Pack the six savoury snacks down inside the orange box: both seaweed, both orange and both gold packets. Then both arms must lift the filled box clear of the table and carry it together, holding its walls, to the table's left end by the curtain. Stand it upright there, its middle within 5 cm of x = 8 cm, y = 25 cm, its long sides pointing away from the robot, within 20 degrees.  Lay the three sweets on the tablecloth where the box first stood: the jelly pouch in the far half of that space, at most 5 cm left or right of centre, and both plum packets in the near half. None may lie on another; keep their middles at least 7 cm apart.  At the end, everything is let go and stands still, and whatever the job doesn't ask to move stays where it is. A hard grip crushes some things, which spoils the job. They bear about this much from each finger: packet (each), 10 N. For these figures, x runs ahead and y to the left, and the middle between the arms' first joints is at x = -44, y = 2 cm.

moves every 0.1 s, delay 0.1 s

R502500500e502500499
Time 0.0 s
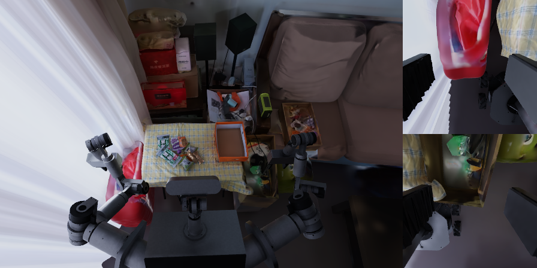C561 R604798361501600497600499503072e623779325 L382797357500600502600500502072e410779327

R508502498500502499500e506500496
R517504496500505497500e512499492
R527504495500507496500e518498488
R535503494500508495500e523496485
R543502493500509494500e529493482
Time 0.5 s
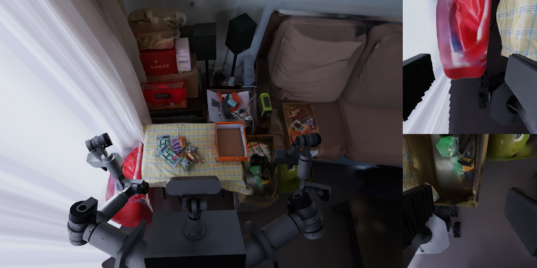C561 R613799360504600498600495495072e629777321 L382797357500600502600500502072e410779327

R550499492501511492500e533489479
R556495491502512490500e536485476
R561489492503511488500e539480475
R565482493504511487500e540473475
R566474494506510486500e540467475
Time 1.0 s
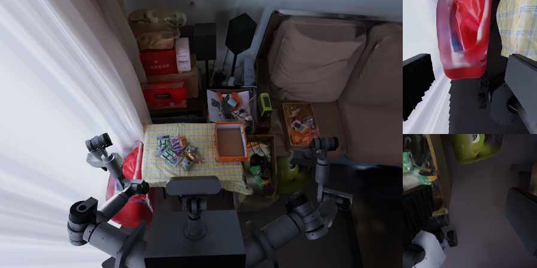C561 R641795359520598502595481475072e647769311 L381797357500600502600500502072e410779327

R565465497507509484500e538461478
R561456502507507482500e535454483
R554448508508504482500e532448488
R545440516509502482500e527443493
R533437524509499481500e521441501
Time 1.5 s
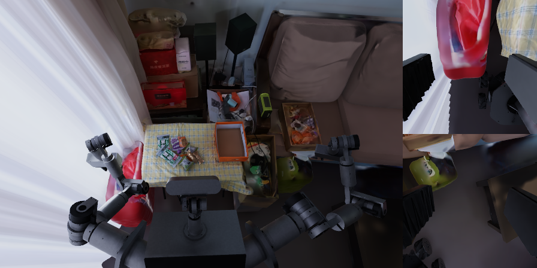C561 R672772363548586514582461458072e665746303 L381797357500600502600500502072e410779327

R518435533509495481500e514440508
R500437542509491483500e506441516
R483443550508487485500e499444524
R465453555506485487500e491449531
R448466558505483489500e484455538
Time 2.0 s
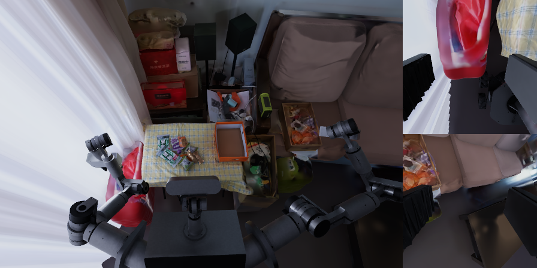C561 R672739386566564539575447460072e669717311 L381797357500600502600500502072e410779327

R432481558504480492500e478465542
R418496555502478495500e472475545
R408512548499477498500e468485547
R401527539497477502500e464495546
R397539528495478505500e462504545
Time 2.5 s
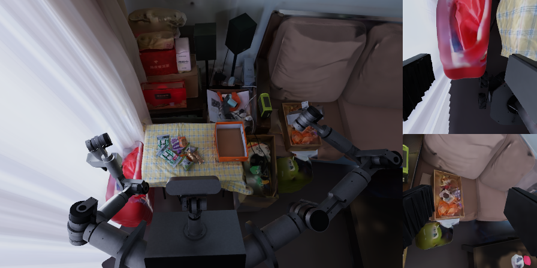C561 R629734413549556566581443488072e655702333 L381797357500600502600500502072e410779327

R396549515493479506500e461513542
R396556503491480508500e460521538
R400559491490482511500e462528532
R407559480489484512500e465532526
R415556472488486512500e467535520
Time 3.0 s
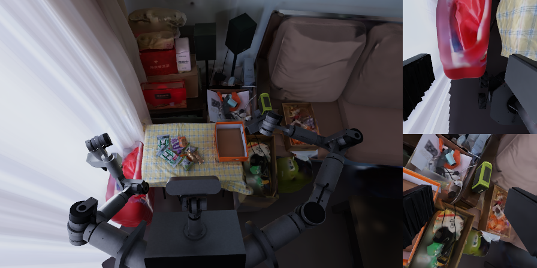C561 R574759415512571570587459526072e634710352 L381797357500600502600500502072e410779327

R423552466488488512500e469536515
R432547463488490511500e472536510
R442540463488492510500e476534507
R451532465489494510500e480530503
R461526469491496508500e484526501
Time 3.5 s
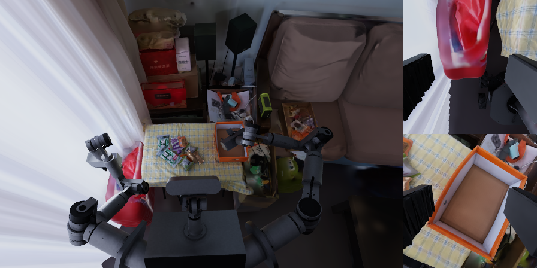C561 R536782397483584552586487550072e620727358 L381797357500600502600500502072e410779327

R471520475493497506500e487521500
R480514482494498505500e492515499
R490509489496499502500e496509499
R498505496e498504500
R502503500
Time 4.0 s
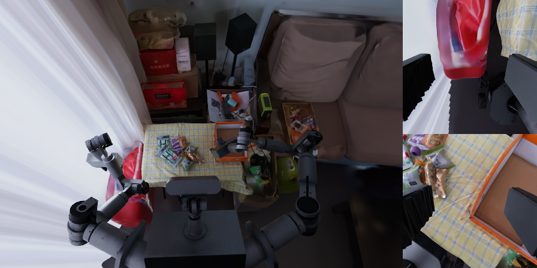C561 R523789386472586542584500555072e614736358 L381797357500600502600500502072e410779327

R503502501
R503502500
R502502500
R502502501
R502501501
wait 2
R490506500500499499464
R481512500500497497464
R469518498499494495487
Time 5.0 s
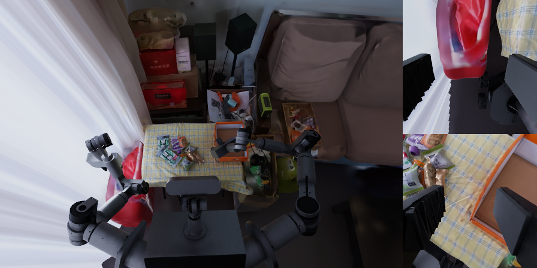C561 R521790386473587542583499555045e610737358 L381797357500600502600500502072e410779327

R462522499498493494500
R458523498498493494500
R457524498499493494500
R457524498498492494500
R458524499498492494500
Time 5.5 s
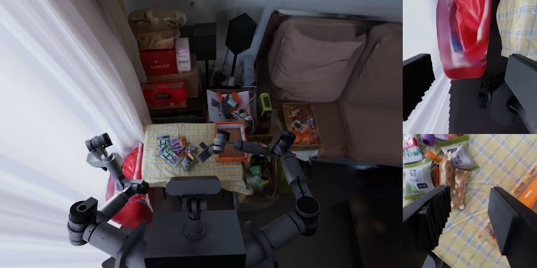C561 R501803385479591536575492565038e589742358 L381797357500600502600500502072e410779327

R466523501499495495500
R475523502499496497500
R487518503
R496514503
R500508502
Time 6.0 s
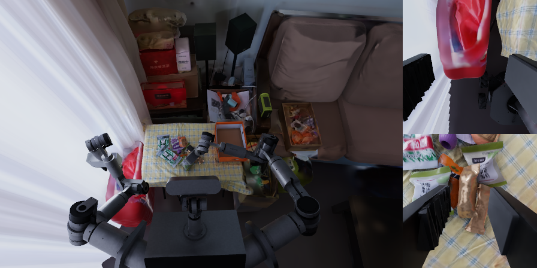C561 R488813386481592534569488571038e573745354 L381797357500600502600500502072e410779327

R500502501
hold
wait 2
R496510503500501499500
R491519507
R492523507
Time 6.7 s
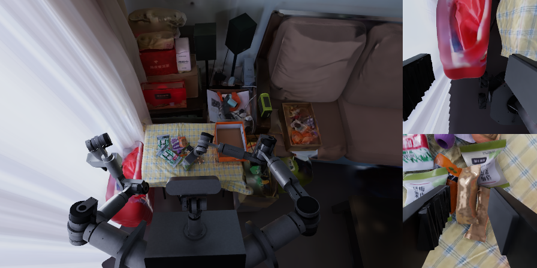C561 R486817388482592534570488571038e571746353 L381797357500600502600500502072e410779327

R495524507
R497518505
R499511503
R499505501
hold
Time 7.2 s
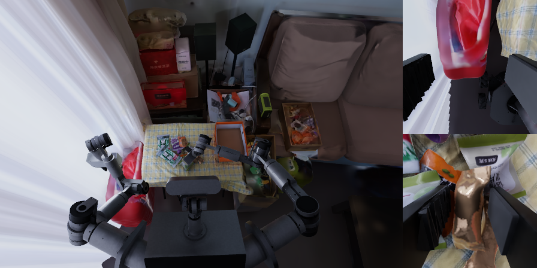C561 R484826391483592534569487571038e567749350 L381797357500600502600500502072e410779327

hold
hold
hold
R500500500499500500487
R500500500499500500487
R500500501500500500495
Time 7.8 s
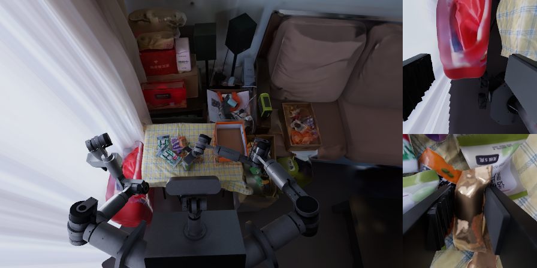C561 R484827391483593533569487571029e567749350 L381797357500600502600500502072e410779327

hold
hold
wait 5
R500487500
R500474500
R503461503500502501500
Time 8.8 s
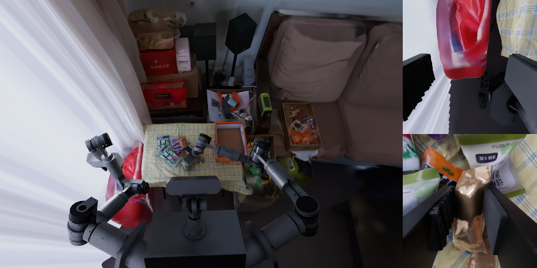C561 R485824390483593533569487571028e567748351 L381797357500600502600500502072e410779327

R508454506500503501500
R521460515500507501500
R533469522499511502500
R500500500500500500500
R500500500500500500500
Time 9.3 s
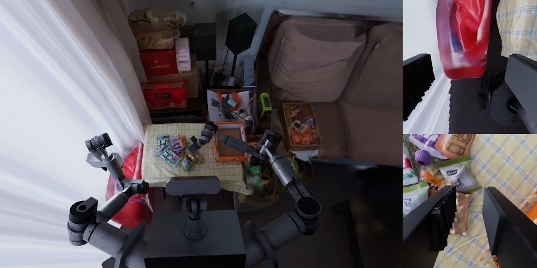C561 R492806396485593534576489564027e573740356 L381797357500600502600500502072e410779327

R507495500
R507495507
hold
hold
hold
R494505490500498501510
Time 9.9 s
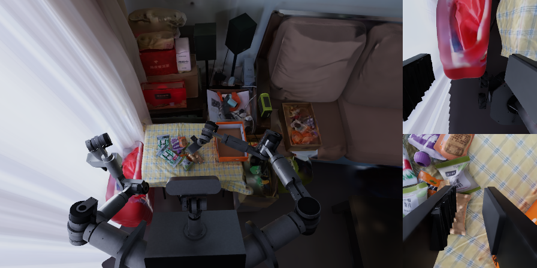C561 R493805396485593533577490563027e574741356 L381797357500600502600500502072e410779327

R488509480500495501510
R485516477499494501500
R484520478499494501500
R490519490500496500500
R496516500
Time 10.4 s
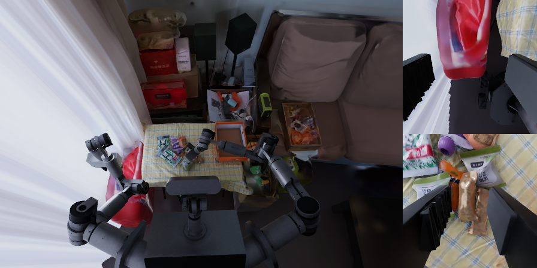C561 R486812387480593531571492570036e572745354 L381797357500600502600500502072e410779327

R499508502
R500502501
hold
hold
R499511502
R497521505
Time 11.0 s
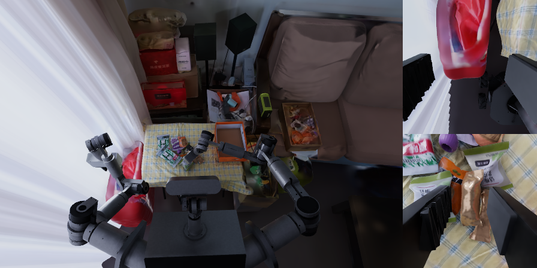C561 R485816388480593531571492570036e571746353 L381797357500600502600500502072e410779327

R498525505
R498524505
R498518504
R498511502
R499505501
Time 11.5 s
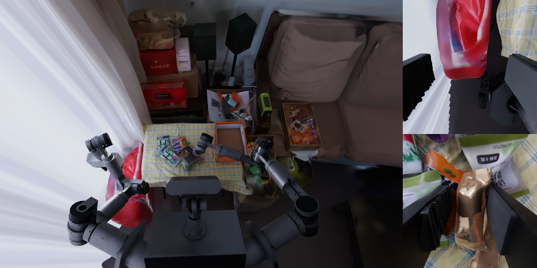C561 R484826390480593531570491570036e568750350 L381797357500600502600500502072e410779327

hold
hold
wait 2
R500501500
R500501500500500500488
R500501500499500500488
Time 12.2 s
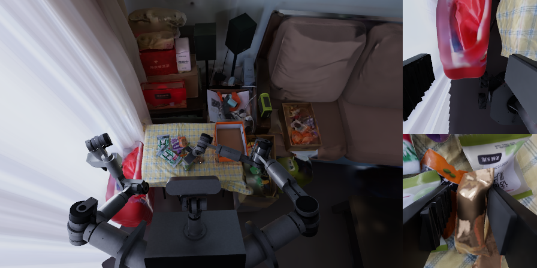C561 R484827390480593531570491571033e568750350 L381797357500600502600500502072e410779327

R500500500500500500495
hold
hold
hold
R500500500500500500507
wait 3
R500487500
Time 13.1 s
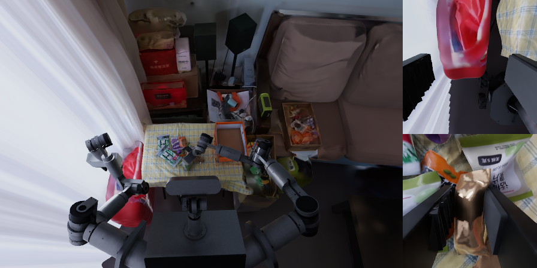C561 R484827391480593531570492570028e568750350 L381797357500600502600500502072e410779327

R500474500
R503461503500501501500
R507453506500502501500
R520459516500507501500
R531468523499511501500
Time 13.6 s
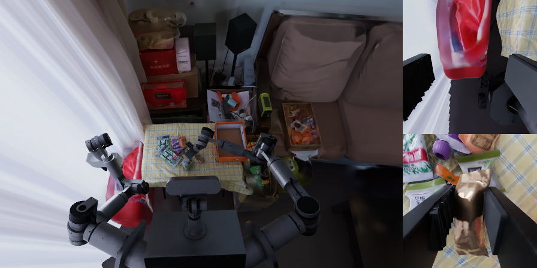C561 R487811391481593531572492569028e571744354 L381797357500600502600500502072e410779327

R541482527498514501500
R546493530499515502500
R547497531499515501500
R547499530498516501500
R547498530498516501500
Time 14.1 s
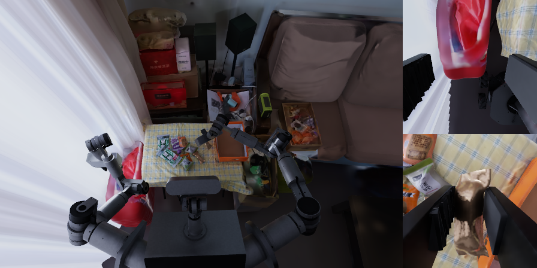C561 R508804407487594533588496548028e585740359 L381797357500600502600500502072e410779327

R548499530498515501500
R547499530498515501500
R548499529498516501500
R546498528499516502500
R545498528499515501500
